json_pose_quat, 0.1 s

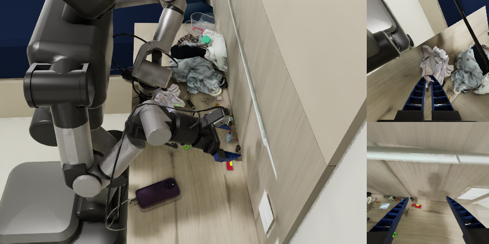R 444 -216 261, 83 13 -54, 15 -99 -1, 102. L 182 124 132, -7 48 -88, 47 79 39, 11. Camera 255 -863 1149, 4 64 -77, 100 -6 0
{"right": {"position": [0.444, -0.216, 0.261], "rotation": [0.040, -0.875, -0.066, -0.477], "gripper": 0.102}, "left": {"position": [0.182, 0.124, 0.132], "rotation": [0.094, -0.228, -0.941, -0.231], "gripper": 0.011}}

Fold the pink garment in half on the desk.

{"left": {"position": [0.176, 0.125, 0.132], "rotation": [0.098, -0.227, -0.941, -0.233], "gripper": 0.000}}
